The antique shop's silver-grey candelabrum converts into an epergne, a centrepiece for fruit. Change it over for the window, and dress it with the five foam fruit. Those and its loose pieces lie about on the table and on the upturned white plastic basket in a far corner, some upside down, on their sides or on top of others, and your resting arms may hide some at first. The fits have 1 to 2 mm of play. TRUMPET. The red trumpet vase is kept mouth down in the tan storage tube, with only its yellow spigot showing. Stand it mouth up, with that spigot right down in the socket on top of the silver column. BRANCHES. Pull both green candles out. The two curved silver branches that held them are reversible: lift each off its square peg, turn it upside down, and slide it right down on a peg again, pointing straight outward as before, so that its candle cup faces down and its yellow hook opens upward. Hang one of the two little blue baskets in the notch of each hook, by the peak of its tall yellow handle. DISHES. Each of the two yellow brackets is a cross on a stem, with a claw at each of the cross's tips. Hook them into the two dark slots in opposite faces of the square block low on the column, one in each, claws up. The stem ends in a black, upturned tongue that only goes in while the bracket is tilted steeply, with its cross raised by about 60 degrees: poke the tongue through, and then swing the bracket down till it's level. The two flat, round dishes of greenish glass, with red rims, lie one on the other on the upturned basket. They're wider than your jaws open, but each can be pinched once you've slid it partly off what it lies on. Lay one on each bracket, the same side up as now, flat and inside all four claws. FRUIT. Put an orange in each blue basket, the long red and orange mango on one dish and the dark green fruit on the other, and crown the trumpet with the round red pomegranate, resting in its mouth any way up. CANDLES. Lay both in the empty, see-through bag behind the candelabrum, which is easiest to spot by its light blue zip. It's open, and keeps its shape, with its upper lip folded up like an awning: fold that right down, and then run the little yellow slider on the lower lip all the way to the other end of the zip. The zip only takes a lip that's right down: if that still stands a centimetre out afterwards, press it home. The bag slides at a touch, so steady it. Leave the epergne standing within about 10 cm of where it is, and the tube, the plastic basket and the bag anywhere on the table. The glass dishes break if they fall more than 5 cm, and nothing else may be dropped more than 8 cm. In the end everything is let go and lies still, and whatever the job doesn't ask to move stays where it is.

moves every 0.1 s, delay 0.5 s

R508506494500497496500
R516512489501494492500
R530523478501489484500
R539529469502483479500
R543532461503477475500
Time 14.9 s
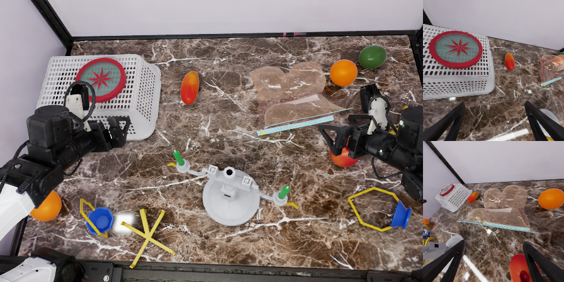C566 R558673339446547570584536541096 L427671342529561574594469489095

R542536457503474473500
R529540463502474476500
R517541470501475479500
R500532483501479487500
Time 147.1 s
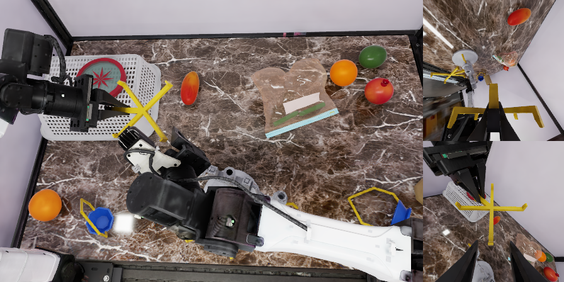C566 R468639317466536587576455548050 L447641332572567519511462592011

R494493499500497504500
R494493500500498504500
R494495500500498504500
R495495500500498503500
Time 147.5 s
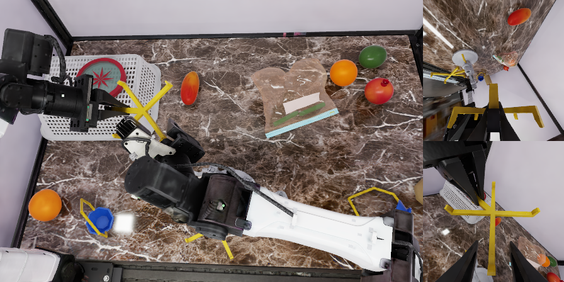C566 R465642322466537586575455549050 L447641332572567518511463592011

R497497500
R498499500
hold
hold
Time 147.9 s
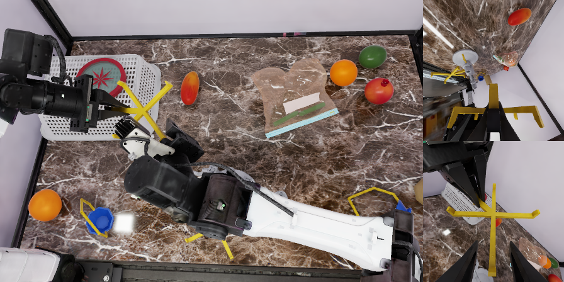C566 R464641322465537586575456550050 L447642332572567518511463592011

R501500501500500500460
R501500500500500500460
R501500500500500500465
R501501500500500500489
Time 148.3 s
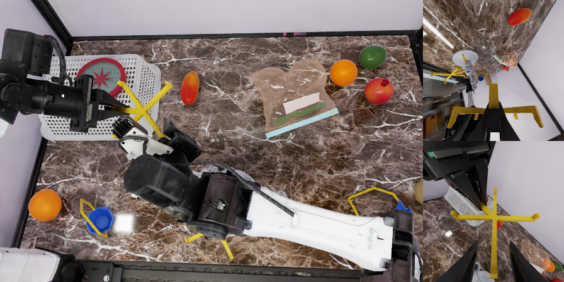C566 R463640322462536585575458551050 L447642332572567518511463592011

R501501499500500500493
R501501499500500500493
R501501499500500500493
hold
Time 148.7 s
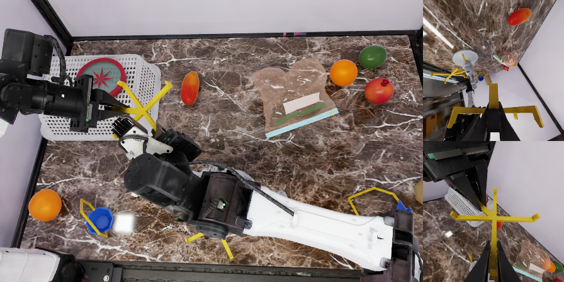C566 R463640322462536585575458551009 L447642332572567518511463592011

hold
hold
R502500499
R502499499
R502500499
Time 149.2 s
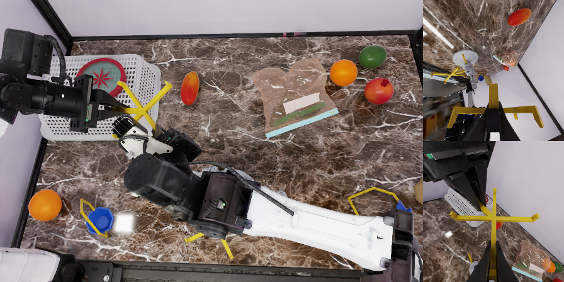C566 R463640322462536585575458551007 L447642332572567518511463592011

R502499499
R502500499
R502500499
R502500499
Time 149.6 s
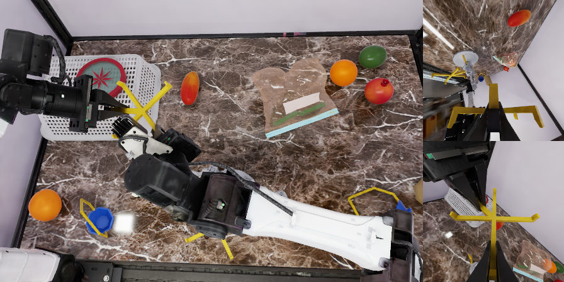C566 R463640322462535585575458551008 L447642332571567519511463592011

R502500499
R502500499
R502500499
R502500500
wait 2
L500500500500500500524
L500500501500500500524
L500500501500500500521
R498495500
R497492501501500503493 L498501502
R497492501501500504493 L498501502
R497492501501500503493 L499501501
R497492501501500504493
R497492501501500503493
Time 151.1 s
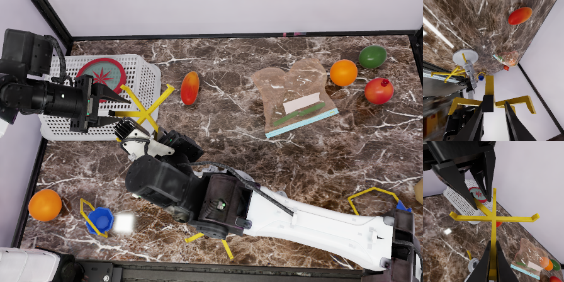C566 R464642322463538585574456551008 L448641332572567518511463592033

R497493501501500503493 L498501502
R498494501 L498501501
R498496500
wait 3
R500503500
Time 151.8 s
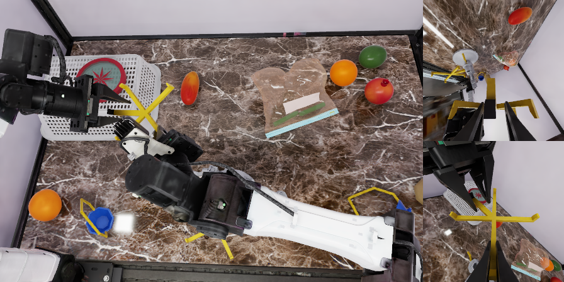C566 R464641322463537585574457551008 L448641332572567518511463592033

R500503500
R500503500
R500503500
R500503500
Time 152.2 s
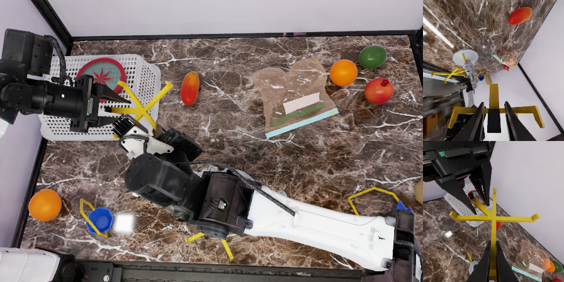C566 R463640322462536585575458551008 L448641332572567518511463592033

R500503500
R500503500
R500503500
R500503500
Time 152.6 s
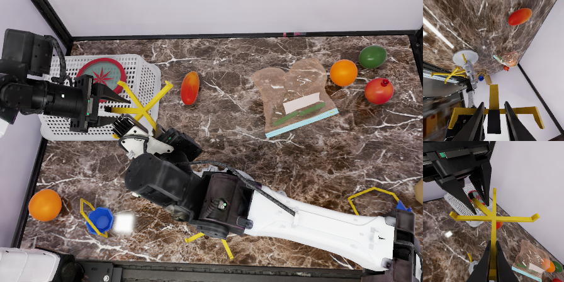C566 R463640322462536585575458551008 L447642332572567518511463592033

R500503500
R500503500
R500503500
R500503500
R500503500
R500502500
R500502500
R506506507500497493493 L493493498
R511509514500493487493 L486487496
R524515525500486476493 L480481493
R537514535501480468493 L477480489
R549510535501474464493 L484487485503505502500
R553507530500469463493 L490493482507509504500
R554511518499464464493 L492496478516515510500
R553517509498460464493 L489493475525518514500
R557524499497456465493 L485492474532520519500
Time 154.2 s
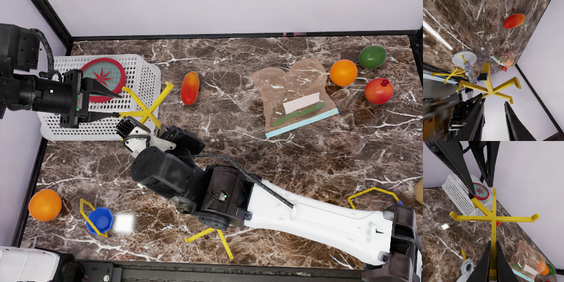C566 R466646326463542583564448556007 L443637333571567522510461591033

R559524494497453468493 L483496474535522522500
R562525486497450472493 L484504482534522525500
R562523480497447477493 L485510490534522527500
R547532476497451484493 L486514499534522528500
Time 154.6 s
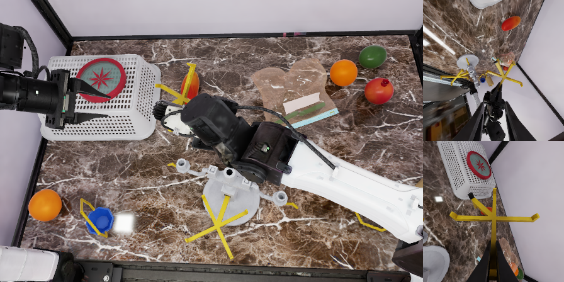C566 R485650339462557573529433568007 L439635331569569522518454587033

R532542475497456490493 L489514503535523529500
R510533469497467495493 L490512506536523529500
R494517468498477500493 L490511508537523530500
R486496476500486504493 L489509510537522531500
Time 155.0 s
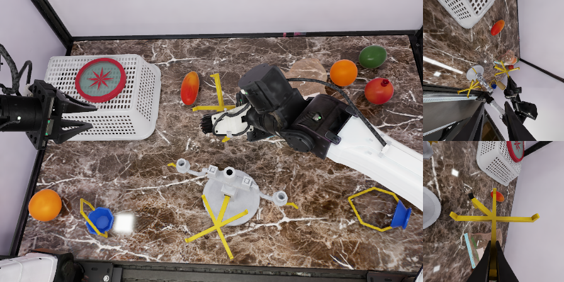C566 R506658342459573555481434573007 L434632323562571532543435562033

R487487483501491506493 L489507511537522532500
R490488488500494505493 L489505512537521533500
R494493490498496503493 L488505512536520533500
R495497490497496503493 L488504513536519534500
